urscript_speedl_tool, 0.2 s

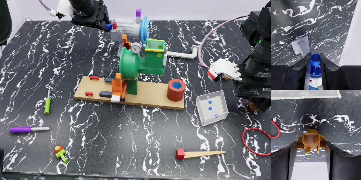R 327 442 359, 0 100 -3, 15 3 99, 57. L -115 375 641, 10 86 50, 17 -50 85, 18. Camera 483, -1 74 67, 100 2 0

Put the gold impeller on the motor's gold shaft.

speedl(in_tool([0.002, 0.006, -0.013, -0.02, 0.01, 0.00]), a=5) # right
rq_move(209) # right
speedl(in_tool([0.000, 0.000, 0.000, 0.00, 0.00, 0.00]), a=5) # left
rq_move(255) # left
